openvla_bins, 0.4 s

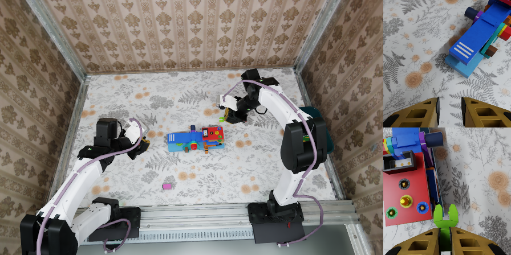R 143 -40 935, -51 38 77, 10 -86 50, 9. L -179 50 885, 56 -12 82, 69 62 -38, 21. Camera 939, -2 -49 -87

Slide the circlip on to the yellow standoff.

131 137 130 137 117 122 0 128 128 128 128 128 128 55
